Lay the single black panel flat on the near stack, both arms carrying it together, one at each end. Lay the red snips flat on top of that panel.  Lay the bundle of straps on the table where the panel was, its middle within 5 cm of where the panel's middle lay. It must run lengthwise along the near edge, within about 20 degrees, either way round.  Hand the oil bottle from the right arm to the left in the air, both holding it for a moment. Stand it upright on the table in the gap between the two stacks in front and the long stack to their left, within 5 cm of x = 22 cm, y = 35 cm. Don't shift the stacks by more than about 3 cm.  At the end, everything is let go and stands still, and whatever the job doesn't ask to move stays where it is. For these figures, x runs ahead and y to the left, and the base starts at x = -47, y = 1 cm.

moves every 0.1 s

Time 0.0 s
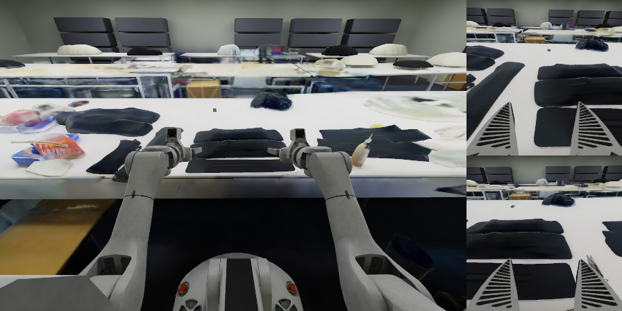C533 R559613438497544590600501503118e553591281 L448612438501544590600498500118e438591280 E500533

R501500495 L501500495 B505501501
R503500490 L503500490 B510503501
R504503487 L504502487 B514504500
R505504487 L504502487 B518505500
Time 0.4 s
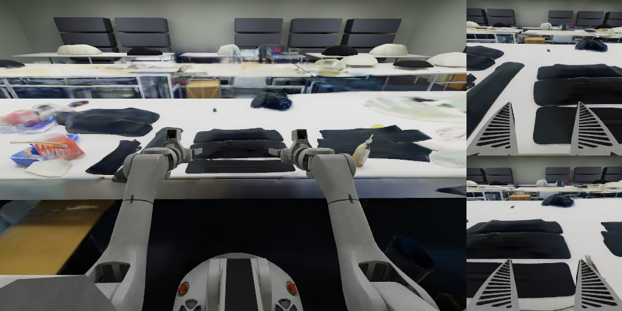C533 R559612435497543590600501503118e553592279 L449612435501543590600498500118e439592278 E500533

R504503487 L504502487 B520507500
R504503486 L504502487 B520508500
R503503486 L504502487 B521508500
R503504486 L503502487 B521508500
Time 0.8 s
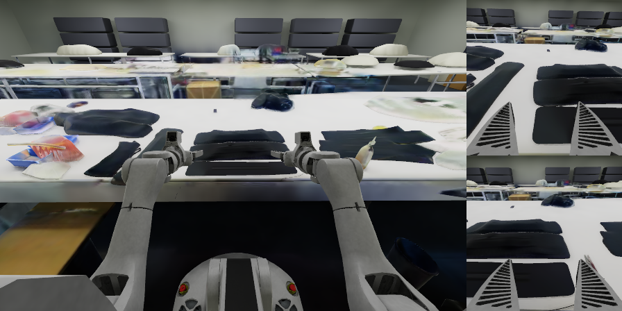C533 R561612432497543590600501503118e553594276 L450612432501543590600497500118e439594276 E500533

R503503487 L504502487 B521508500
R503503487 L504502487 B521508500
R503503486 L503502487 B521508500
R503503486 L503502487 B521508500
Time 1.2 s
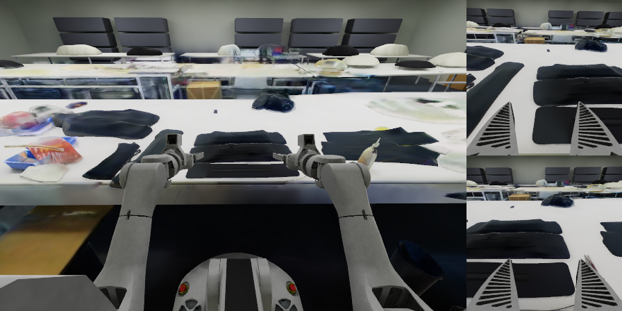C533 R563616425497543590600501503118e555599270 L453616425501543590600497500118e441599269 E500533

R503503486 L503502486 B521508500
R503503487 L504502486 B521508500
R503503487 L503502487 B521508500
R503503486 L503502487 B521508500
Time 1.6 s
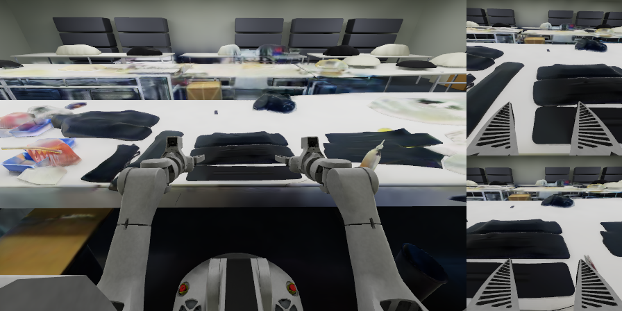C533 R566615417497543590600501503118e557599263 L456614417501543590600497500118e443599262 E500533

R503503486 L503502487 B521509500
R503504486 L504502487 B520509500
R503503487 L504502487 B520509500
R503503486 L503502486 B521508500
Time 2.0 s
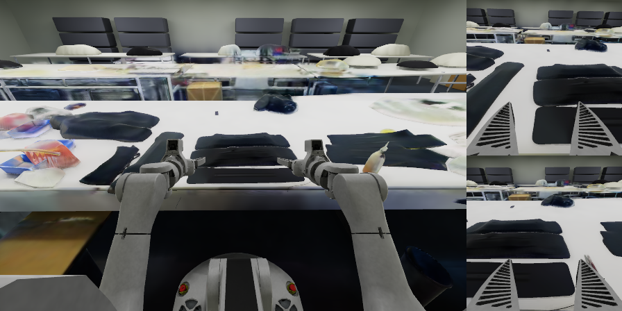C532 R563611418496543590600501504118e556597264 L453611416500543590600498501118e442597262 E500533

R503503486 L503502486 B521508500
R503503486 L503502487 B521508500
R503503487 L503502487 B521508500
R502503487 L503501487 B521508500
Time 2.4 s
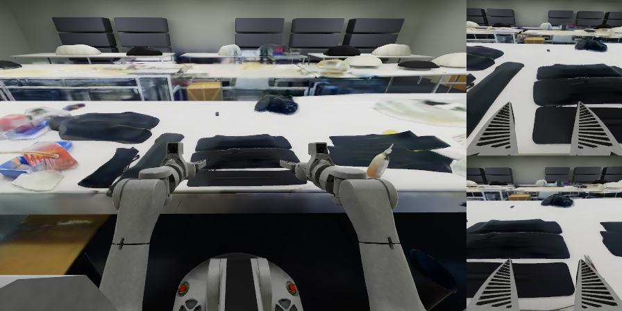C532 R565611408497543590600501503118e555598255 L454611408501543590600498500118e441598254 E500533

R502503486 L503501487 B521508500
R503503486 L503502487 B521508500
R503503486 L503502486 B521508500
R502503486 L503502486 B521508500
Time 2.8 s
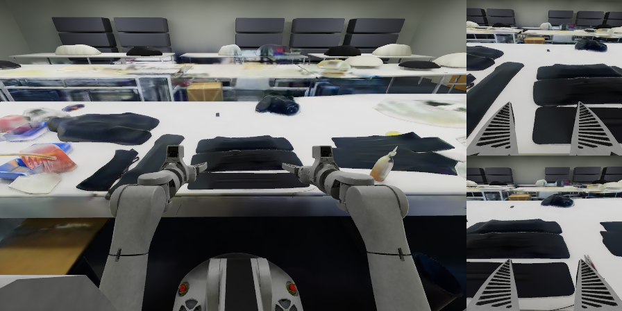C533 R568612408497543590600501503118e558599255 L458612407500543590600498501118e444599254 E500533

R502502487 L503502487 B521508500
R503502487 L503502487 B521508500
R503503486 L503501487 B520509500
R502503486 L503501487 B520509500
